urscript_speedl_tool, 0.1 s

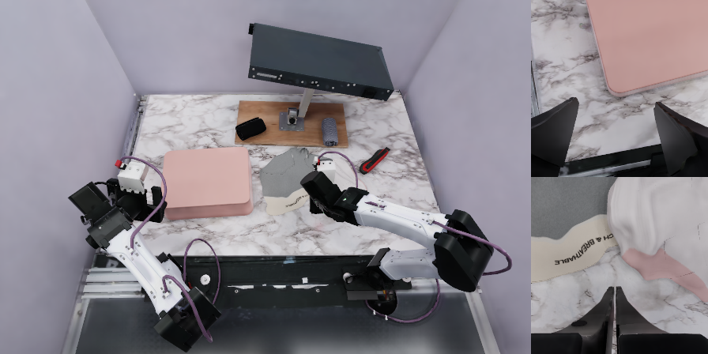R 166 860 400, -7 76 65, 100 2 8, 3. L -325 751 353, 15 56 81, 98 1 -18, 80. Camera 936, 0 87 49, 100 0 0

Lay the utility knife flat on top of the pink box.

speedl(in_tool([0.133, 0.063, -0.082, -0.35, 0.14, 0.31]), a=5) # right
rq_move(250) # right
speedl(in_tool([0.000, 0.000, 0.000, 0.00, 0.00, 0.00]), a=5) # left
rq_move(29) # left
